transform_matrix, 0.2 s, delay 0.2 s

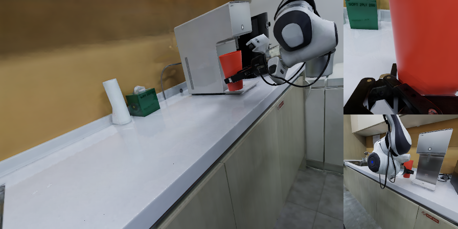R 582 -238 93, 96 5 -27, 6 -100 3, 70. Camera 188 443 241, 74 -60 -30, -67 -70 -25
matrix: 0.272 0.055 0.961 0.582 0.041 -0.998 0.046 -0.238 0.961 0.027 -0.274 0.093; gripper: 0.070

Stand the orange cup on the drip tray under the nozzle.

matrix: 0.256 -0.022 0.966 0.564 -0.006 -1.000 -0.021 -0.305 0.967 -0.001 -0.256 0.089; gripper: 0.030
